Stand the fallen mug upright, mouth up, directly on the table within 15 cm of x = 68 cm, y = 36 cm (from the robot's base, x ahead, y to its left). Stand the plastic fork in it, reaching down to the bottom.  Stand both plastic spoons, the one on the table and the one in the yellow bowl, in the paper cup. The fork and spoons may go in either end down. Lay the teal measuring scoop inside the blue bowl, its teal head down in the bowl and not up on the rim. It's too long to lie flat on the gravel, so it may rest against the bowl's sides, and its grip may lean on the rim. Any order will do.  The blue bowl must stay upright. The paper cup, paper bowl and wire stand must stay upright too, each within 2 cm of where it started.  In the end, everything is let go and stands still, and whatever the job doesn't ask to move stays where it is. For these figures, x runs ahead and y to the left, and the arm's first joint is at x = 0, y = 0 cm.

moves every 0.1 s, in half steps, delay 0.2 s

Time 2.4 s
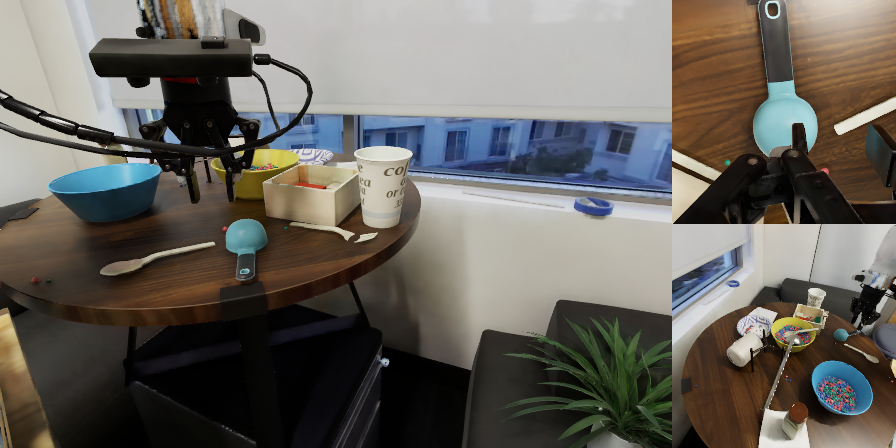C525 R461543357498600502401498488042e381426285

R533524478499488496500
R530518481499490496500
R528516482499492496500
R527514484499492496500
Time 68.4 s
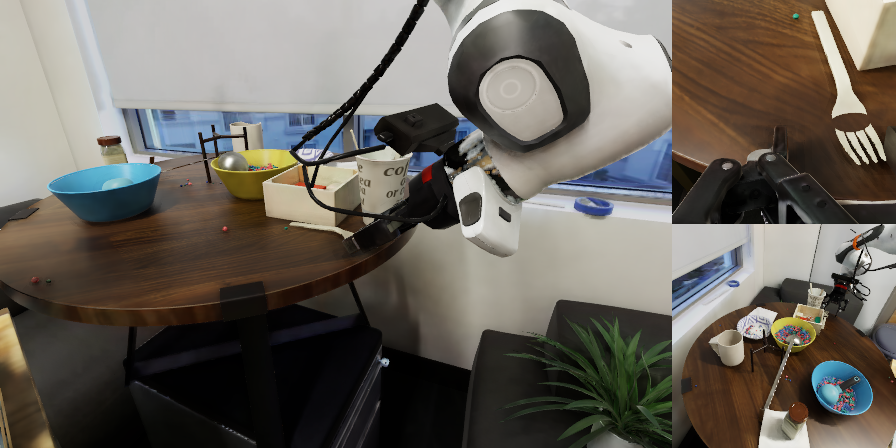C525 R507560363436562545559502581063e450456322

R498496512
R498496510
R498496510504502499460
R500496511504502499460
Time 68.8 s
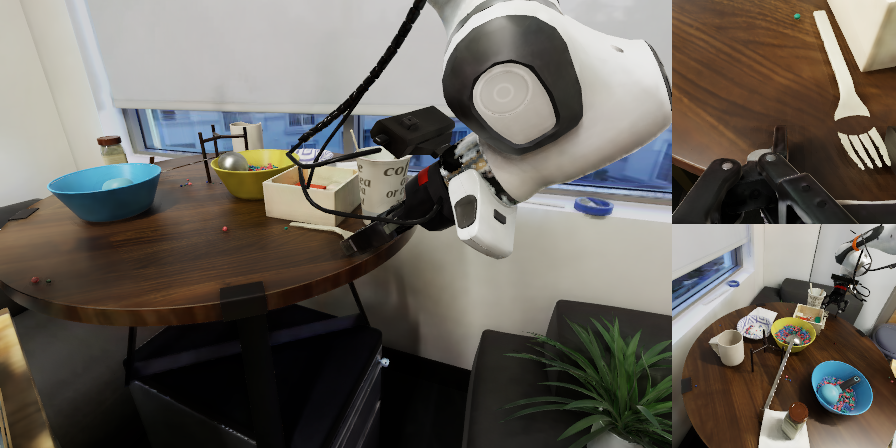C525 R506561363436562545559502581063e450456323

R501498509504502499460
R500498506502502501460
R501500503502502501460
R502502501502502501468
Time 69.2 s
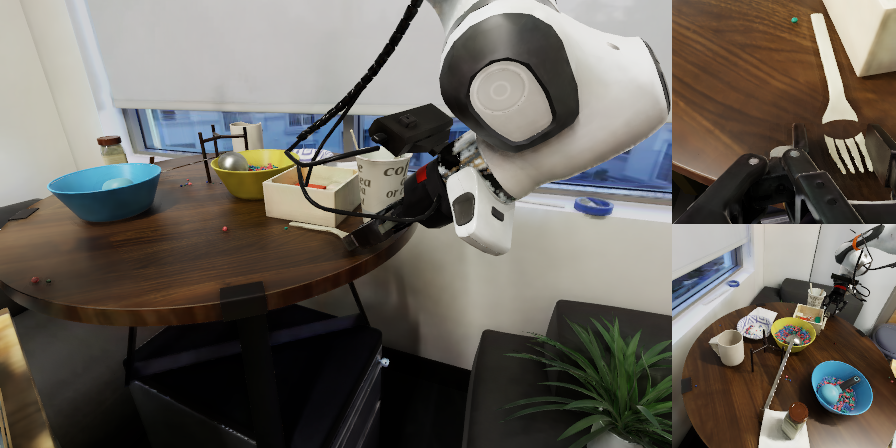C525 R506560364436562546559501581037e450455323

R498486495502502501476
R494472494500502500477
R475440480500500500477
R458408470
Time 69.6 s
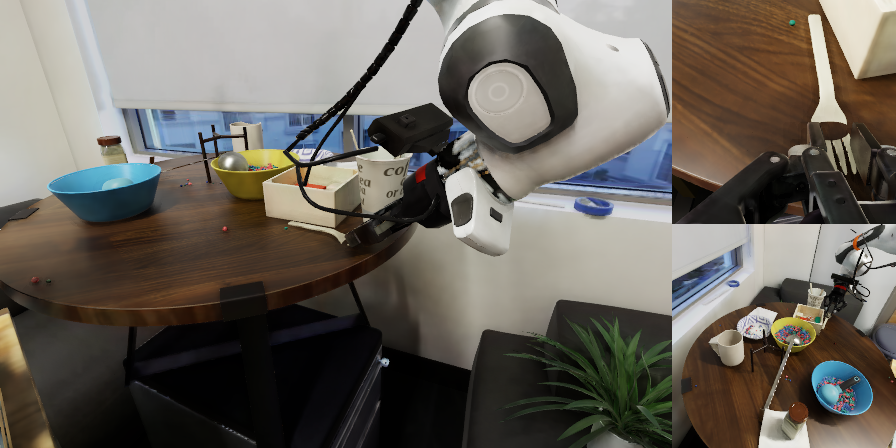C525 R506560365436561547560501580023e449454322

R460418470
R467438473
R476464478
R482484485496496505490
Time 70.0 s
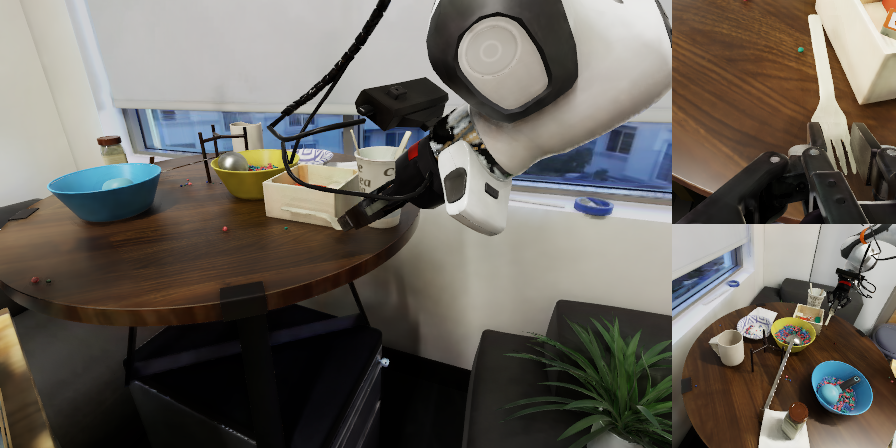C525 R503552363438562548561499580023e445449320

R486494486496496505490
R490496486496496505490
R495494490497496503490
R498492493
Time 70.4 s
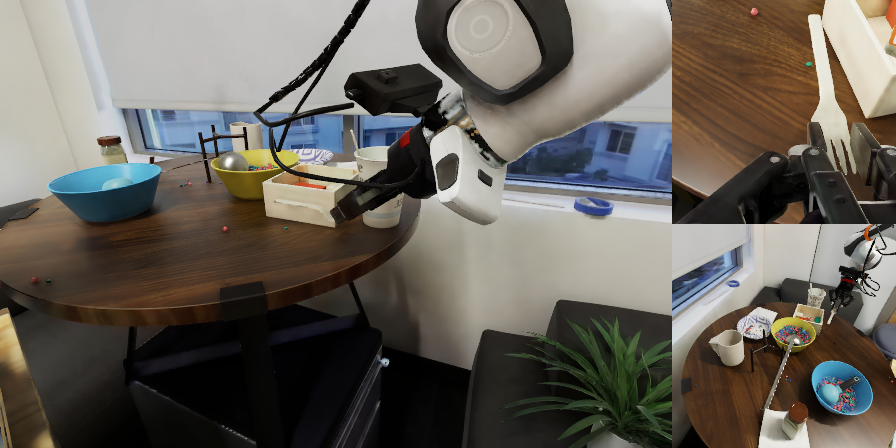C525 R501549362438561548561499580023e442446319

R503494497
R504494499
R506496502
R505498504
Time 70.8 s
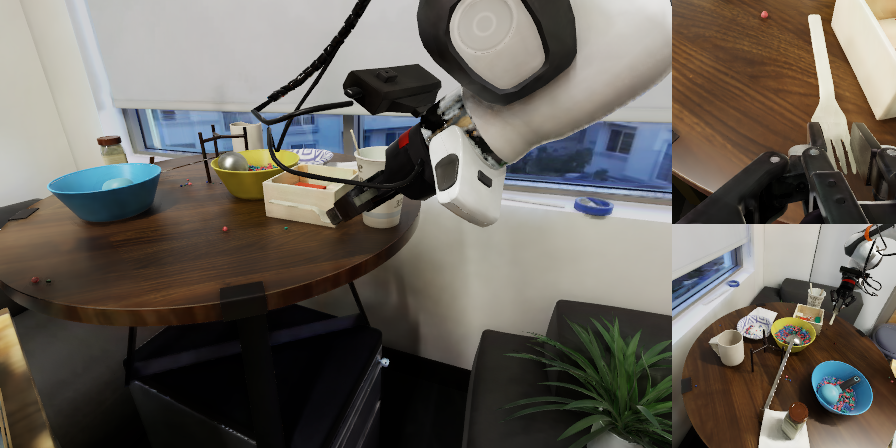C525 R500549360436561547560500580023e442446319

R503500503
hold
hold
hold
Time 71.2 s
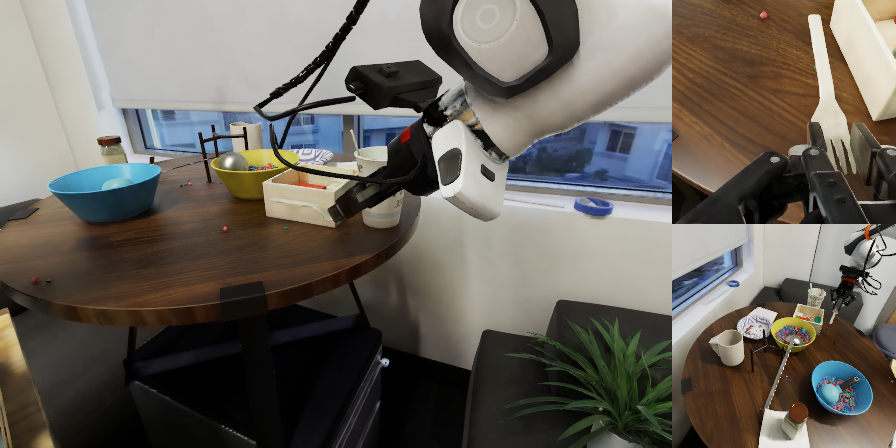C525 R500548360436561547559500581023e442446319

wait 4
R495484502
R489464502499500497490
R475434523497496490490
R463406542496490482490
R446392572496484471490
R432392592494480464490
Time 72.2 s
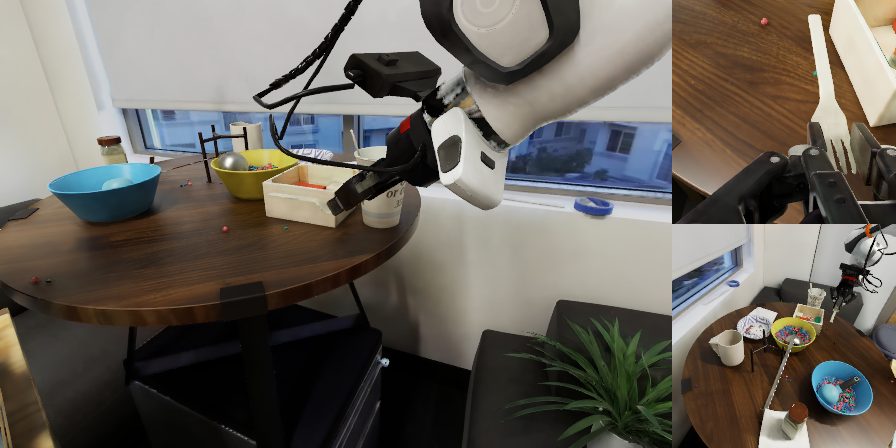C525 R500544362437563545558500581023e440444319

R431414596493482461490
R436436589495484462490
R442454579496486464490
R460476547497492473490
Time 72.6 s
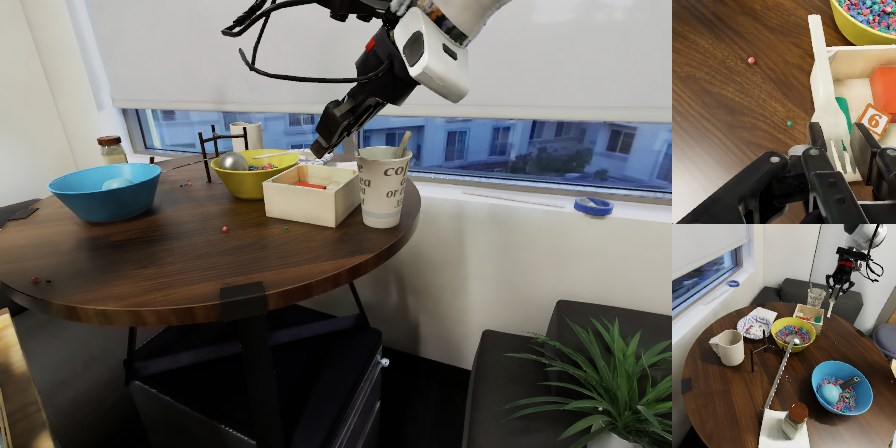C525 R494528375442573536549495587023e427436320

R465482545498492476490
R466480552499492474490
R463476565498488470490
R468480552498492476490
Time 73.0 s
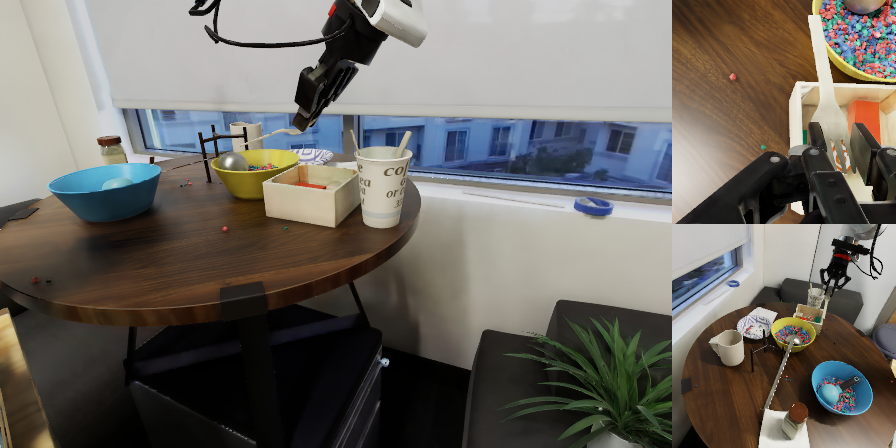C525 R488522385449580531541491591023e417431320

R466478558497490473490
R467476561498490471490
R467474569496488469490
R469482555498492476490
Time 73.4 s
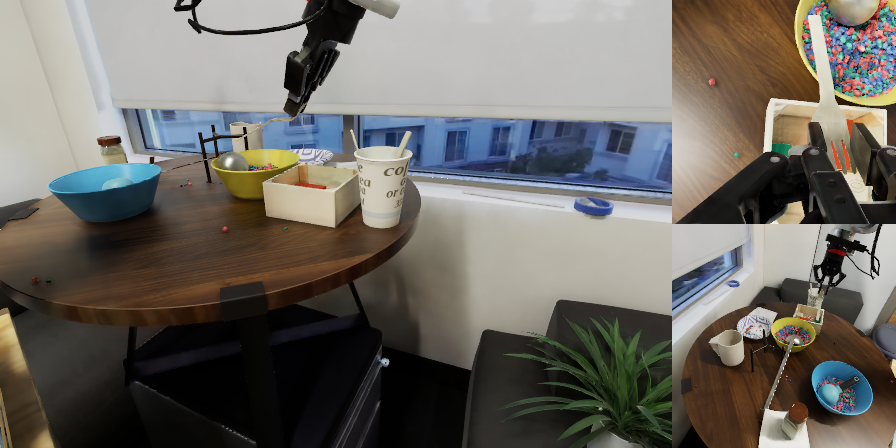C525 R484518395457586526534489593023e412429320

R468480559498490476490
R469480561499488474490
R470478570498486470490
R475482557500490477490
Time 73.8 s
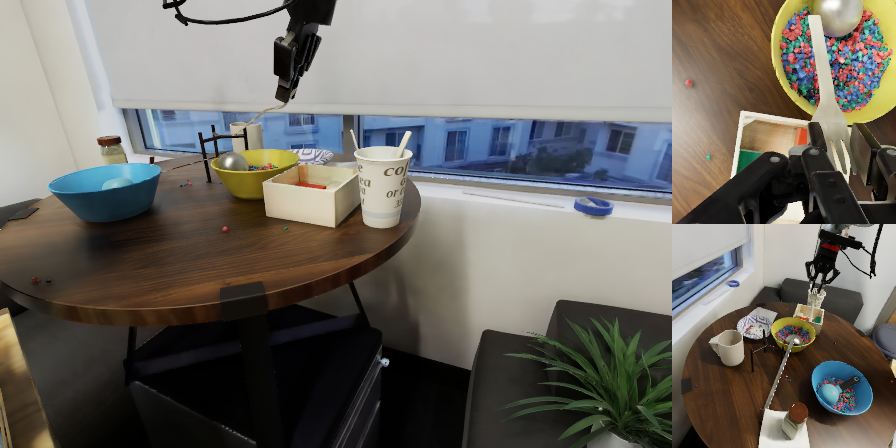C525 R479515404465591522527488595023e408428320

R475478563501490475490
R477476568499488472490
R476474578498486470490
R479478565500490477490
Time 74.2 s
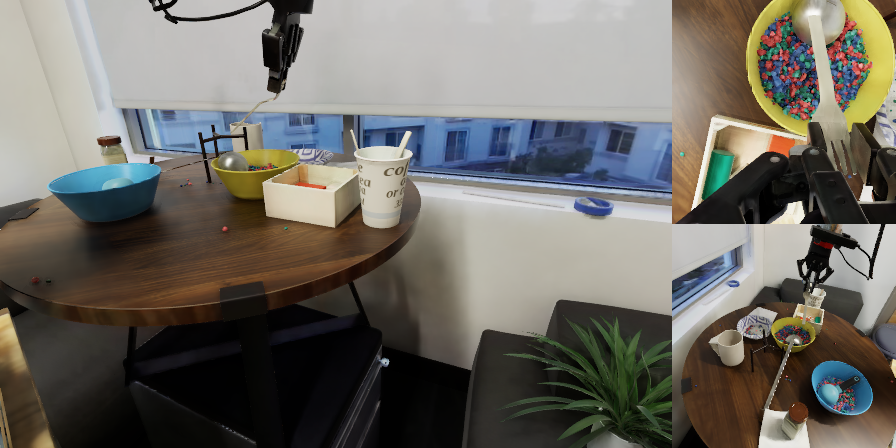C525 R475512414474595518519487597023e405427321

R477478568500488477490
R482478572499488474490
R480476584499486472490
R482484572499488478490
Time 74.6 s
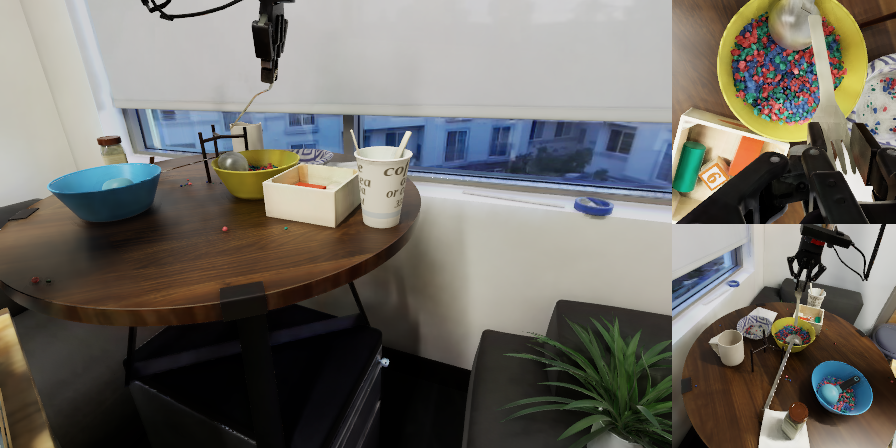C525 R470508423485598515512487598023e403427323

R481486580499488478490
R486488584500486477490
R484486596499484472490
R486490580501488479490
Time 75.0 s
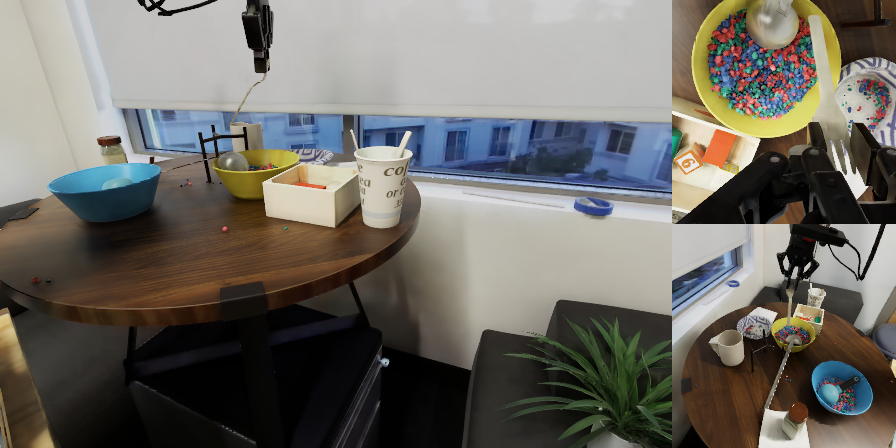C525 R466505432495599512504488599023e402427325

R481490587501488479490
R482490589500486477490
R480486601499484474490
R482490585501486481490
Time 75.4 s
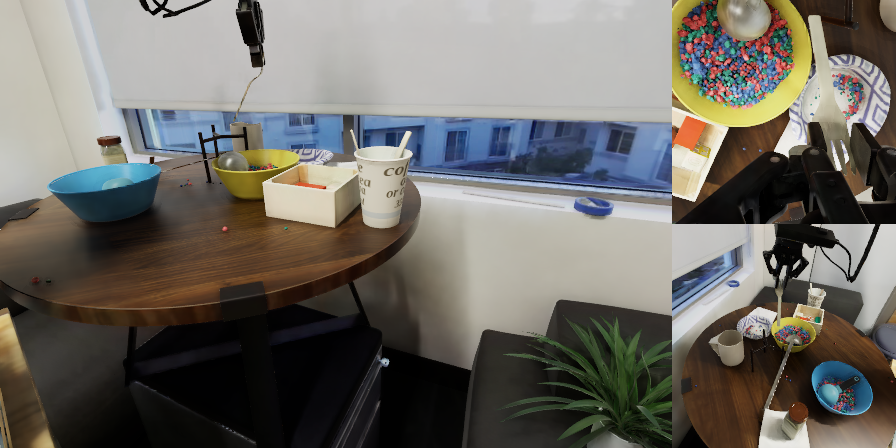C525 R463503442506599510497490599023e402429330

R480492591501486481490
R482492591499484478490
R478490601498482476490
R478494584498486482490
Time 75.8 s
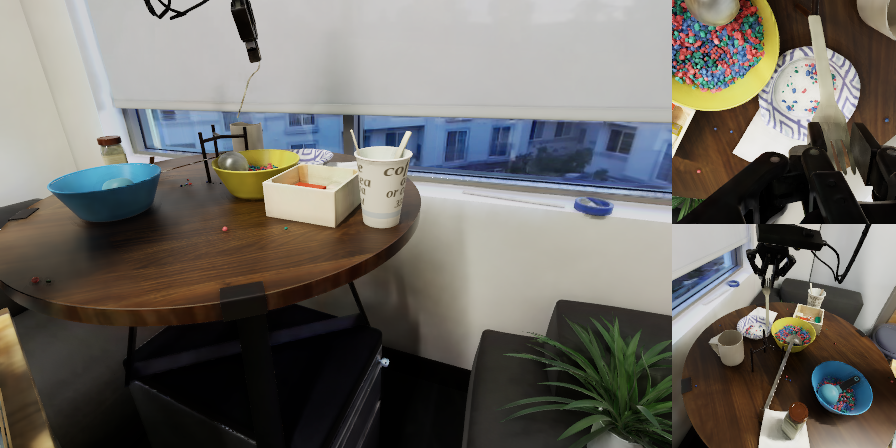C525 R460500453517598509489493599023e403431335

R473496586498486482490
R475496587496486482490
R472496596495484479490
R475498580497488486490
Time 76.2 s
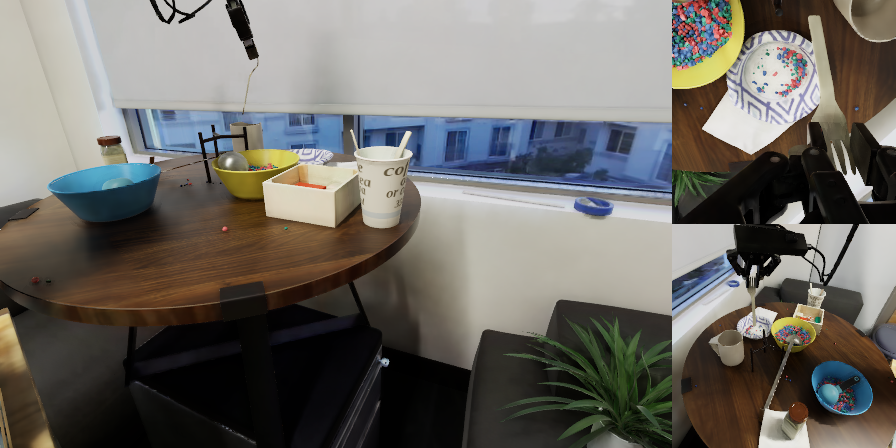C525 R457499464528596509482496598023e404435342

R473516582497490490490
R476532583498492493490
R478538579498492493490
R480562561499494496490
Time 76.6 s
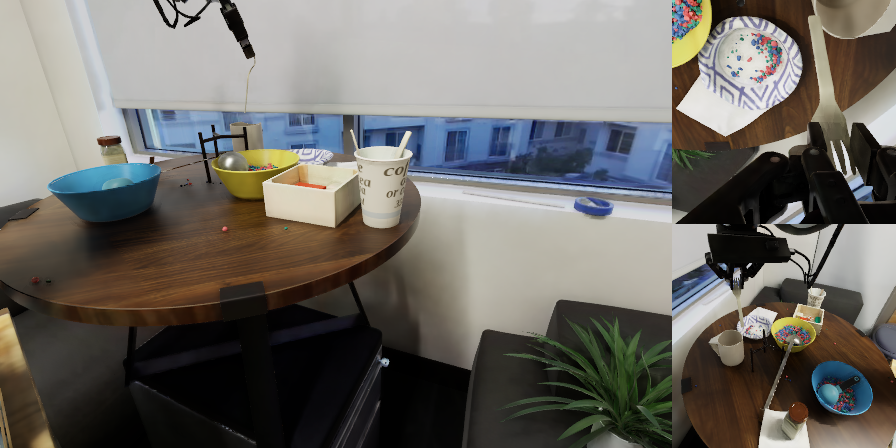C525 R453499474536593509477499597023e403439350

R483580541
R487588523
R490586516
R490580509
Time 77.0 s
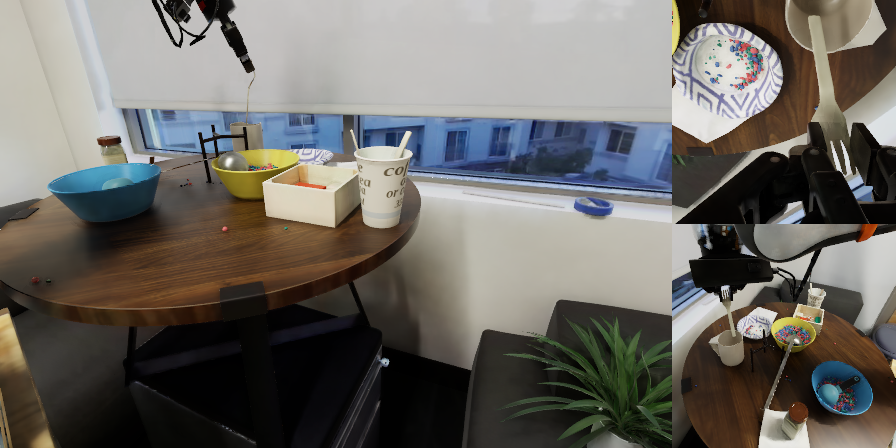C525 R450508481538592508476501597023e404445357

R490570505
R490558503
R490548503
R490540503
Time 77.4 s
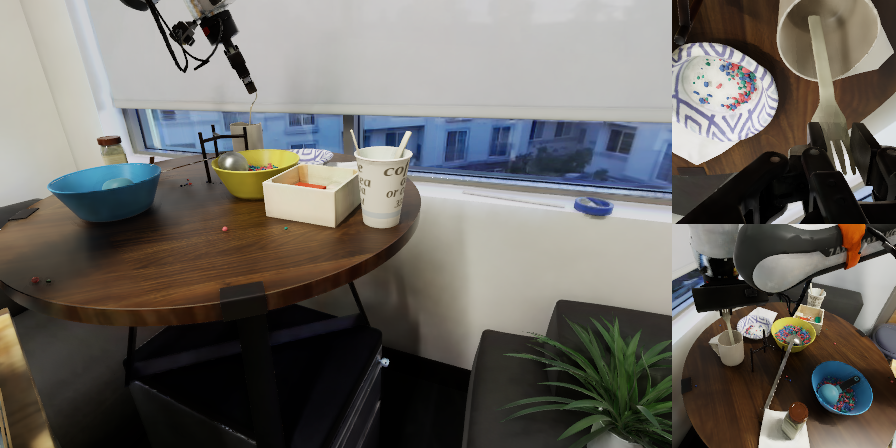C525 R449519482538592508476502597023e405447359

R490534503
R490526503
R490524503
R492524505
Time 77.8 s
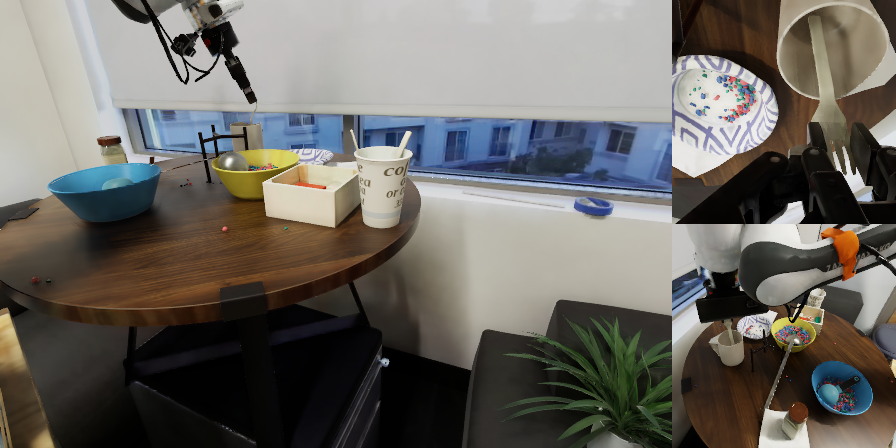C525 R449524482538592508476502597023e405447359

R492526505
R492528505
R492524505
R492518505502496501515
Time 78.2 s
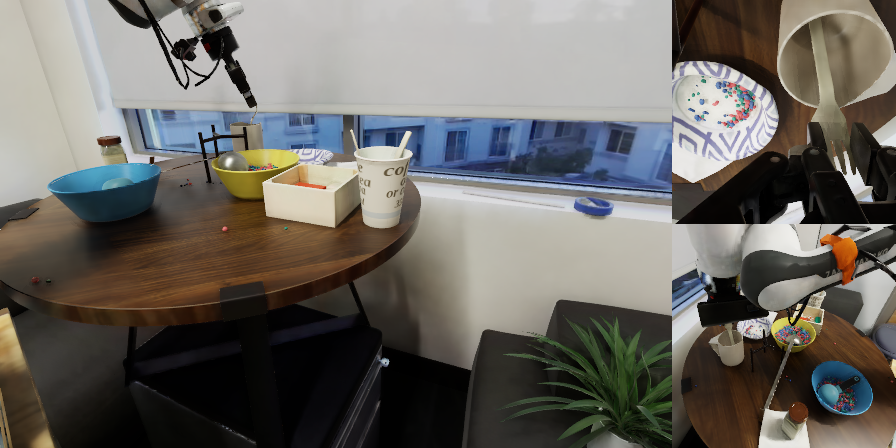C525 R449526482538592508476502597023e405447359

R492512505502496501515
R492510505504496501515
R494508506504494501508
R494508506502494501500
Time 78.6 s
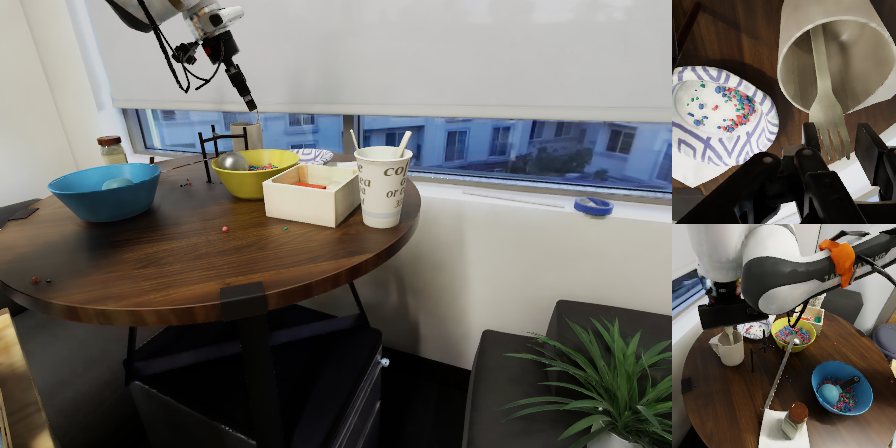C525 R449528482538592508476502597033e405447360

R492508504
R495506502
R496502501
hold
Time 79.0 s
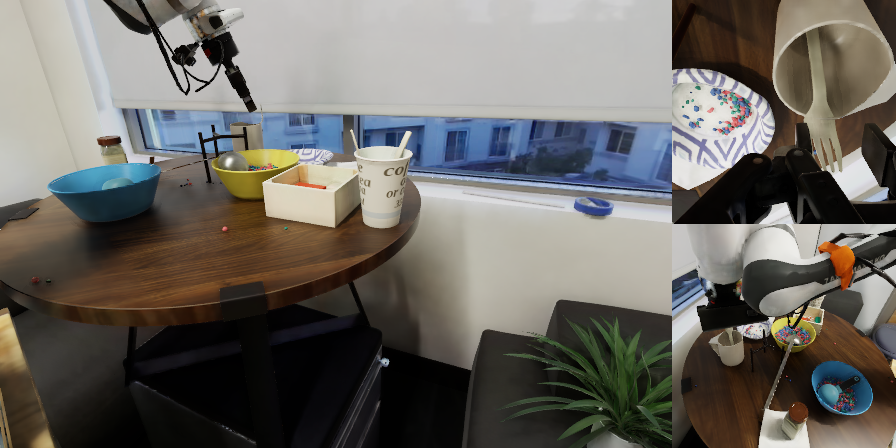C525 R448529482538592509475501597038e405447360

hold
hold
hold
hold
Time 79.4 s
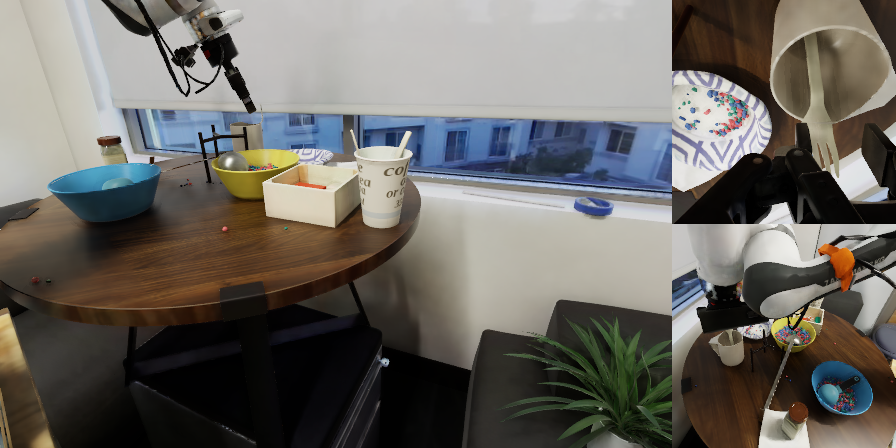C525 R448529483537592509474501597038e405447360

hold
hold
hold
hold
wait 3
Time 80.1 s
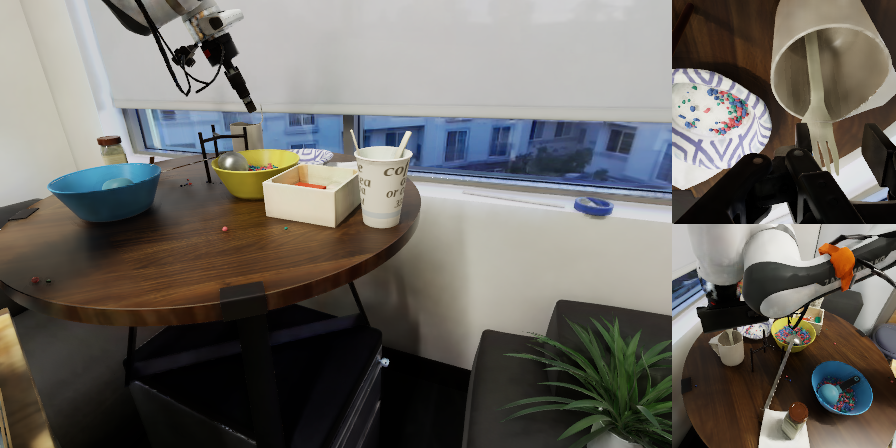C525 R448529483537592510473501596038e405447359

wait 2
R493480495
R487456495
R481414493500502500540
R478380490499502502540
R479354492499502502540
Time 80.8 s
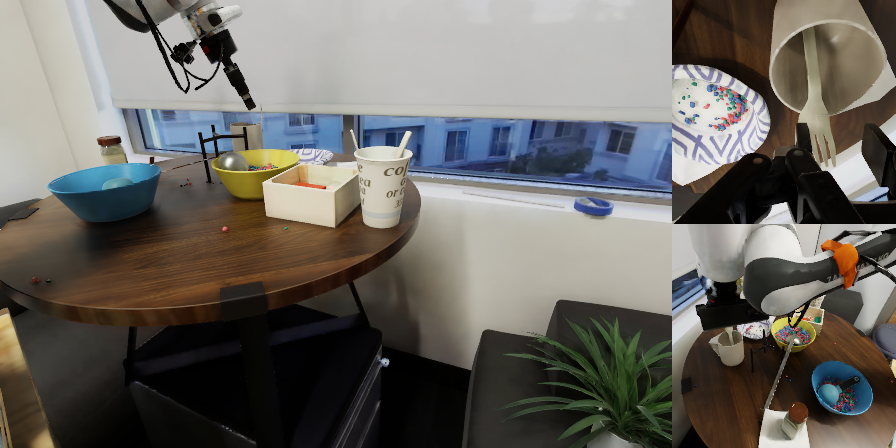C525 R447526483538592510473500596039e404446358

R484342496499502504538
R489390500499502504529
R494442504499500504521
R497488508496500505512
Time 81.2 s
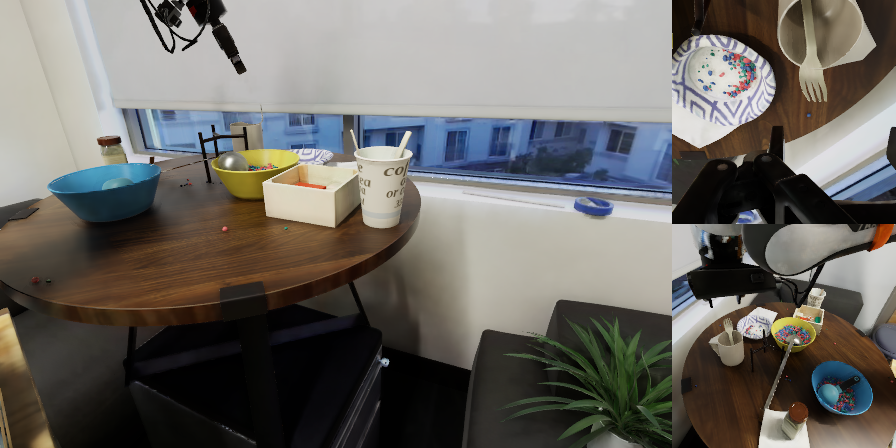C525 R445505481539591511474500596071e402442355

R499510508496502505500
R498512510496502505500
R498510512
R498508512
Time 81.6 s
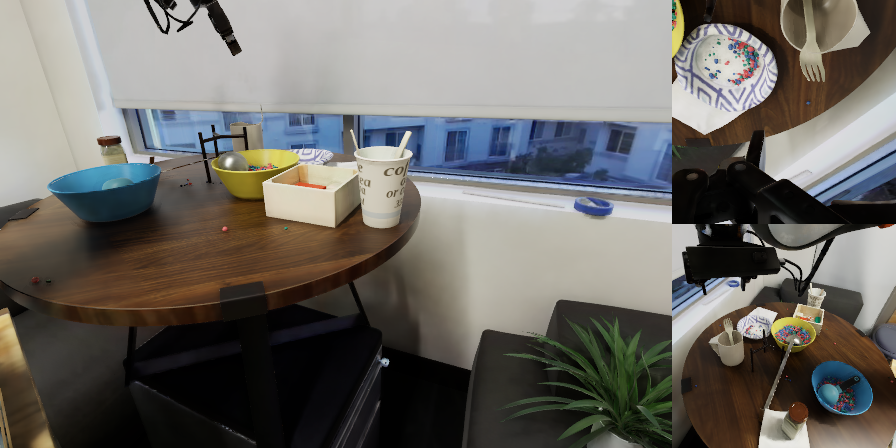C525 R445500480539591511473500596087e401442354

R498502512
R499498508
R499496504
hold
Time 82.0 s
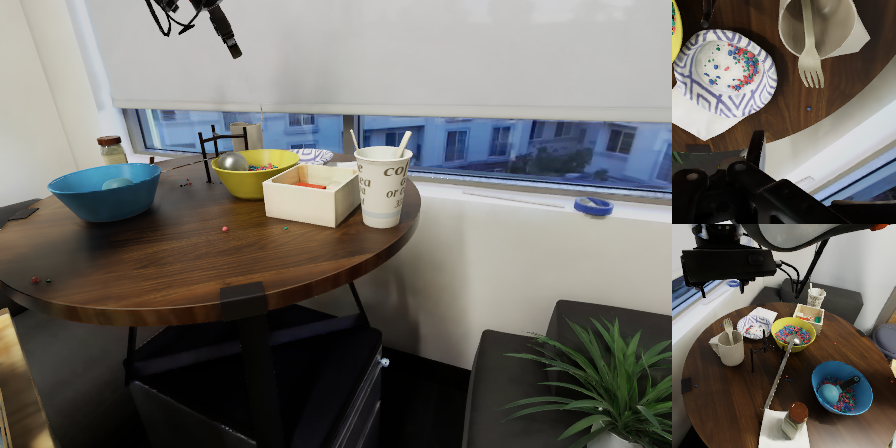C525 R445501481538592509474501597087e402443356

hold
hold
hold
hold
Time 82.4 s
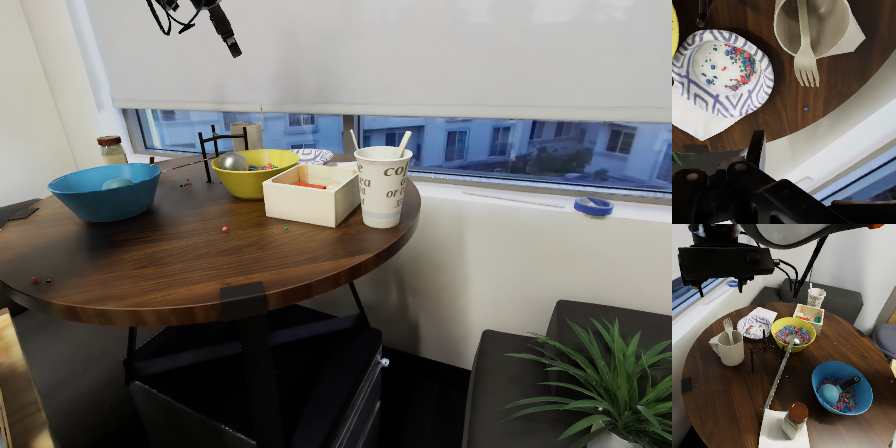C525 R444501482537592509474501597087e402444357

hold
hold
hold
hold
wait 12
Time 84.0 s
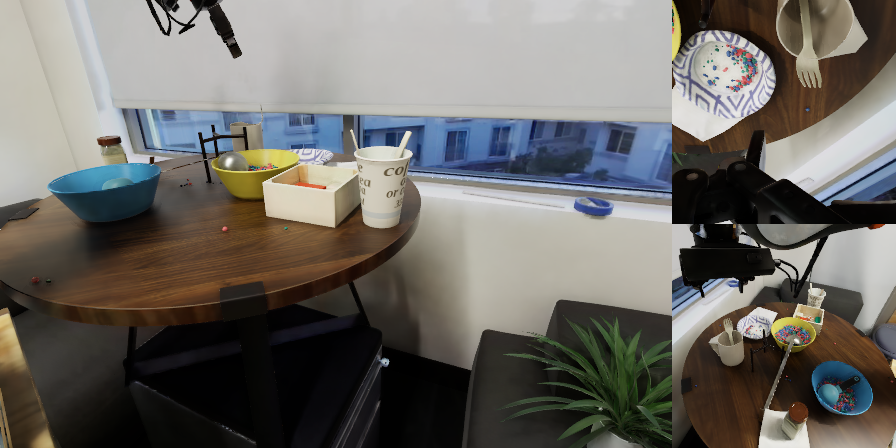C525 R444501482537592509474501597087e402444357

hold
hold
hold
hold
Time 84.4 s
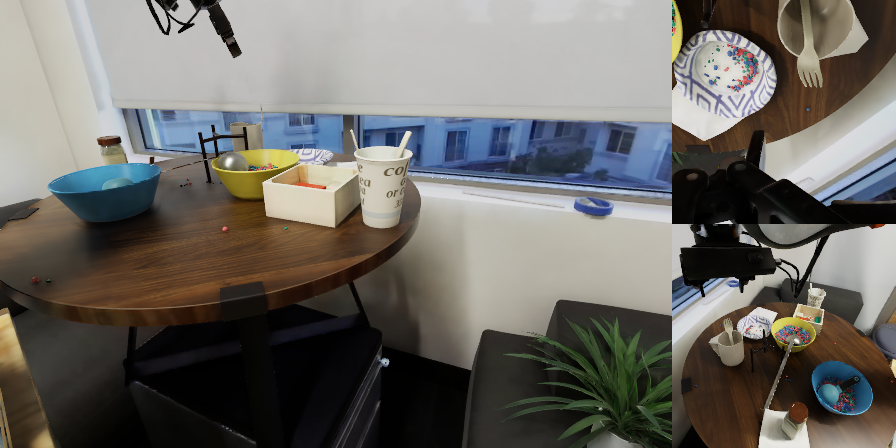C525 R444501481537592509474501597087e402443356

done
